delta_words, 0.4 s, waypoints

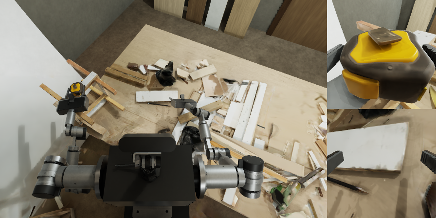R 105 1251 800, -33 62 71, 94 29 18, 92. L -520 997 703, -13 15 98, 98 -10 14, 90. Camera 1314, 1 87 49, 100 -1 0

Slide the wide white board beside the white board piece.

R right 0 tipaway 0 L right 3 up 13 near 30 tipaway 0 open 2
